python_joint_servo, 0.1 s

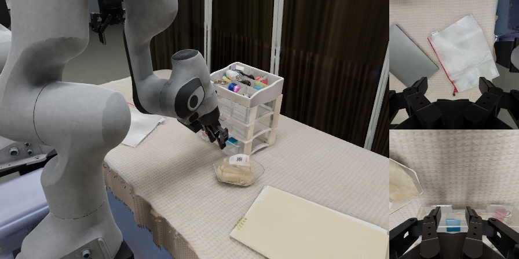R joints 40 17 -25 -156 -2 192 156, 468 -147 53, 37 0 -93, 2 100 1, 41. L joints 1 -41 0 -152 0 114 45, 341 253 319, 4 0 -100, -100 -1 -4, 85. Camera -93 -754 573, 53 68 -50, 79 -61 0
right.servo_j([0.704, 0.291, -0.441, -2.714, -0.040, 3.344, 2.719])
right.gripper.move(0.041)
left.servo_j([0.010, -0.711, 0.000, -2.657, 0.000, 1.982, 0.785])
left.gripper.move(0.085)

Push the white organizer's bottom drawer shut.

right.servo_j([0.660, 0.312, -0.406, -2.676, -0.057, 3.329, 2.728])
